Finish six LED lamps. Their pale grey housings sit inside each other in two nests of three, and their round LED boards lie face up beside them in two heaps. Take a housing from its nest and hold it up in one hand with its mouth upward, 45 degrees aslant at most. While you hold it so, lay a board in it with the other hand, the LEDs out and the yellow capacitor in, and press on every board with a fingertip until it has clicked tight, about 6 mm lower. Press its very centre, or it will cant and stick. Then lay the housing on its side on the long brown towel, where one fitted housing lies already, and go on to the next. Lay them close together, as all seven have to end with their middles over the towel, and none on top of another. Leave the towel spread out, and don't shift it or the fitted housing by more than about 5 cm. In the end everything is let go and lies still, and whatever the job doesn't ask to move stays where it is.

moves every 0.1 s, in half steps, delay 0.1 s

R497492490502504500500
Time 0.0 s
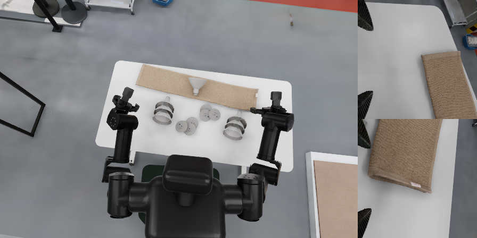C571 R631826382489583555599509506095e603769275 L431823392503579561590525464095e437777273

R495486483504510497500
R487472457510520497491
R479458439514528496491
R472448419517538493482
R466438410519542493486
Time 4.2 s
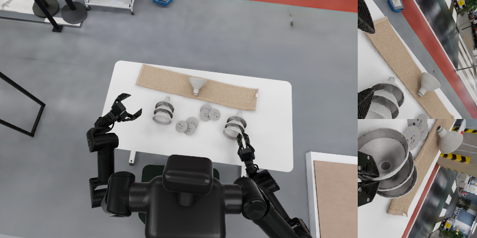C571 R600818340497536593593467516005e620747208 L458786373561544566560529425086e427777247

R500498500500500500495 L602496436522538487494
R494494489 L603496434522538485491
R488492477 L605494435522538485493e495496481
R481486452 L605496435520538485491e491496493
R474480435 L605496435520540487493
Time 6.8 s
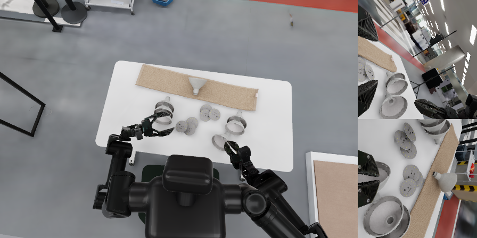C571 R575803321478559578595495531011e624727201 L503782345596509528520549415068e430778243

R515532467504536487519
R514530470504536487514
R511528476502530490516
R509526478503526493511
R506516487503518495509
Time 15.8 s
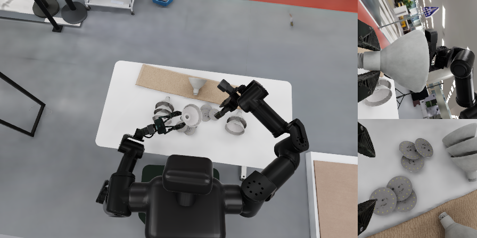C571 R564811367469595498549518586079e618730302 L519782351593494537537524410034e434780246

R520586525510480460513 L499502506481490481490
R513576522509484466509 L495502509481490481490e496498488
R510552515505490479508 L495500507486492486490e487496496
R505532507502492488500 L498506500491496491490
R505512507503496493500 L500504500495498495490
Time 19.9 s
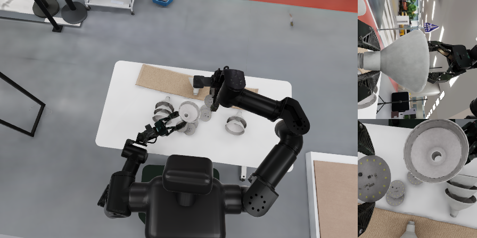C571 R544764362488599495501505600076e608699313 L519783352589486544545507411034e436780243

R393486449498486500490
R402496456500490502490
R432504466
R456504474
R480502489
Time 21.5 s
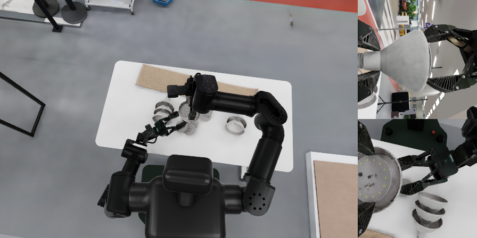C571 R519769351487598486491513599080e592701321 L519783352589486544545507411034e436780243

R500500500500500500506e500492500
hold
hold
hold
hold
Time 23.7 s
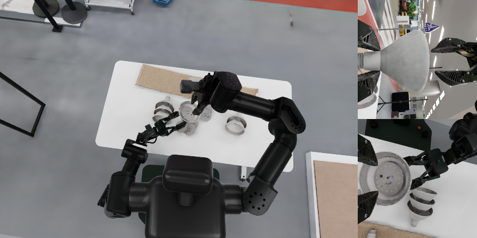C571 R524758353470595492493506600045e606703315 L519783352589486544545507411034e436780243

R494522499501500504474
R489536494499498504461
R485542494499498504473
R485544492498500502485
R485540492
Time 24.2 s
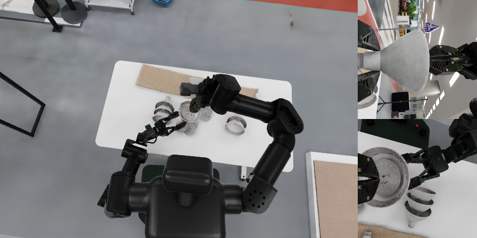C571 R522766353467594493493505600000e606707315 L519783352589486544545507411034e436780243

R489532492
R491526495
R493522497
R493522497e500500500
R495524497e500500500
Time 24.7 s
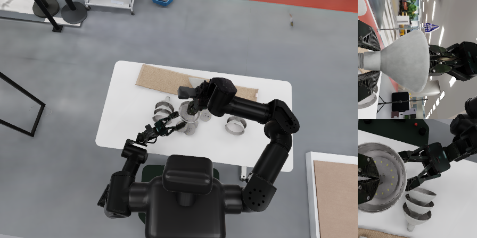C571 R520772352466594493493505600000e605711315 L519783352589487544545507411034e436780243

R495522497
R495522495 L500492502
R495522495 L502490500
R497518492 L502486500
R497516492 L504484499
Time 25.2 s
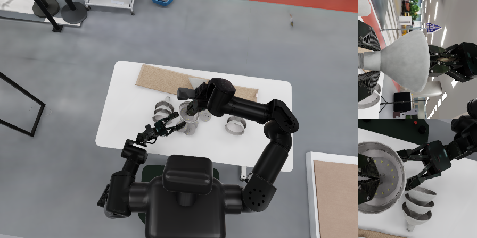C571 R519774352466594493494505600000e605711315 L518785352589488545545506411034e435780243

R501504494 L504484499
R503494493 L504484499
R510468497 L504484499
R514448498 L502490500
R519438503500500500531 L498504502
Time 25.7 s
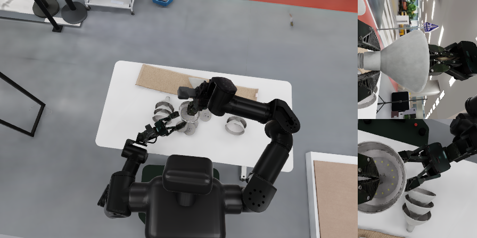C571 R521769351467594491493507600000e606708315 L519780352589484543545508411034e436780243

R521432507500500500531 L496520501495500505490
R515448508502500500540 L496518501
R509466507502500500524 L496510501
R504486501500500500514 L498508500
R502494502500500500505e504486497 L498506500
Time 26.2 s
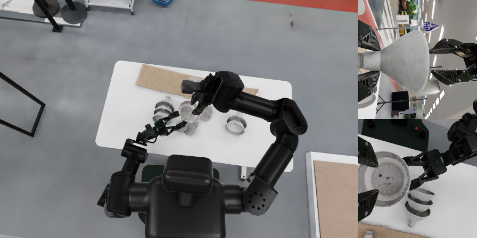C571 R524758353467594492493506600043e608701314 L519782352589487543545507411034e435780243

Re504490497
hold
hold
hold
hold
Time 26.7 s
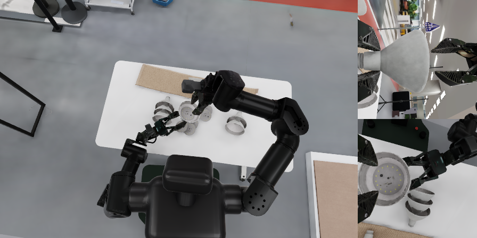C571 R524758353467594492493506600044e610701312 L519783352589487544545507411034e435780243

hold
R514502496503504504500 L494502511498498500490
R527504494507508507500 L489504522496496503490
R560510483514518514500 L474506553491492509490
R585514475519524519500 L463508574486488514490e472492541
R612524467522534523496 L448504597484484517490e470492555
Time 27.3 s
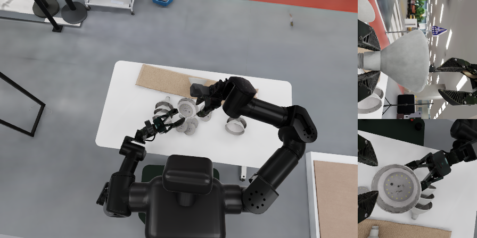C571 R534759350458591506504495600044e622705299 L514786362587496550550503413034e433779248

R622532463526538522500 L445508605483484519490
R626548461523542519500 L442506612483484519490
R625560459521546517500 L442506612483482519490
R625574457516548514500 L442508614481482521490
R629586454514550510500 L442508612481484521490
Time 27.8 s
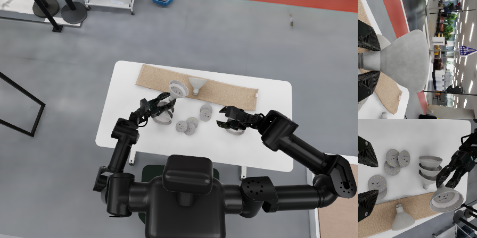C571 R562768344450574545542475587041e643704256 L499791389576522561563498422034e429775266

R624588451514550510500 L442506614483484521490
R620586449514550512500 L444512612481482521490
R616586450512550512500 L450524609481482521490
R616586450512550514500e493488481 L453536604481482519490
R605588458516548514500e507518509 L462570583481484519490
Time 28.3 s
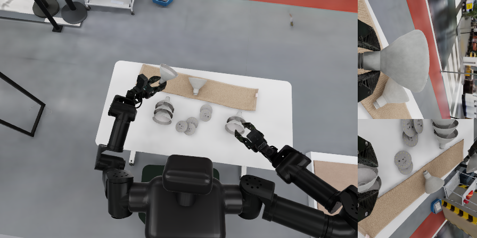C571 R595787336473556578581469550041e642694233 L482799419557549566576498435034e433766291

R599598457514548512500 L470590567481486519490
R550600480514540512500 L484608543482488515490
R514602500514534510500 L489608532486490512490
R483572511511518508500 L494592515491494507490
R479550509505508505500 L497568509495496505490
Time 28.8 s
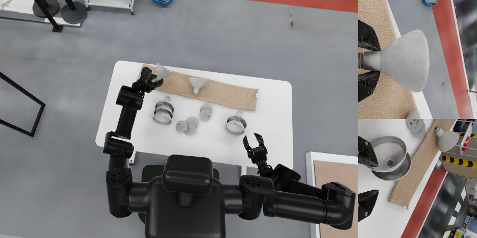C571 R606807334494544590593471520041e645706241 L478823428546562564582499442034e441759303

R489522506 L501544506
R492508501 L505532503
L502514502
L502504500
L504498501
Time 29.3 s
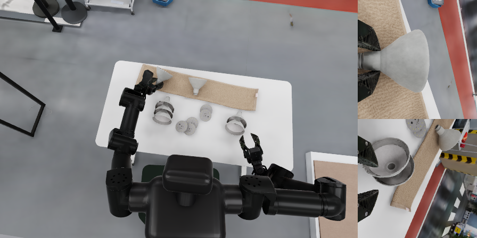C571 R605809335495543590594472519041e645712247 L477830428544563564582499443034e446757307

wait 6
R499506506 L500500500500500500514
R498510514 L500500500500500500513
R497520533 L500500500500500500512
R497528549498500500500 L500502498500500500506
R494526554500498500491 L497490496
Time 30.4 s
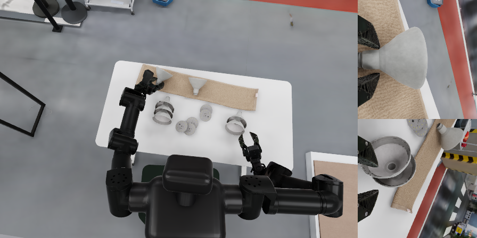C571 R604814340495545589594472519041e645716250 L478829429545563564582500443045e444757306

R496520553502498500491 L495478493
R496516541500500500491 L488450488
R498508529500500500495 L485430480e441512471
R498502514502500500467 L483406468512512496500e420514455
R501500506502500500468 L483400454522524497500
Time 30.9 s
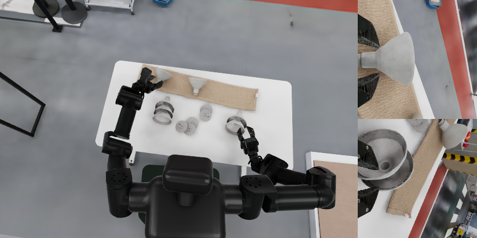C571 R604818349495544589594472519022e644721255 L476814425547560564580501440046e435760299

R500500502500498500478 L481402442525530494500
R502500502500498500495 L482394438529534494500
R502500502500500500495 L494408422531532493500
R502500502500500500495 L512428405529532492500
R497494490 L534466388525532492506
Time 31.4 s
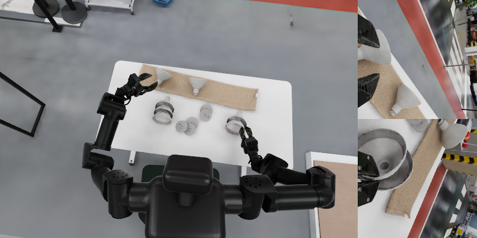C571 R604818349495544590594472519005e644720255 L475790407569540560560515421046e416762282

R491490479 L543484386525528494506
R481480456 L552498379521528495508
R475476439 L553494381521526495505
R467472430496498503495 L549494383521526495506e497516428
R461468431494496503495 L551494383521526495505e504516433
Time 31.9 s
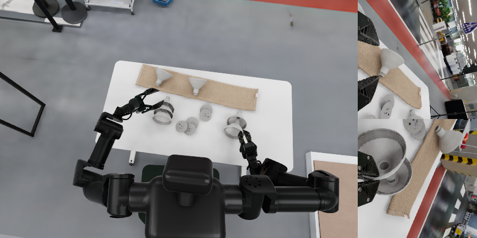C571 R598812338494544589594473520005e644715250 L489785377585523548540532414055e410765263

R441454456484488513495 L551492383521526495507
R422446481475478524495 L551492383521526495505
R422428508476474528495 L545496396519524495506
R423430514474472528495 L540498407517522495500
R422430522474472528495 L529498437512514498500
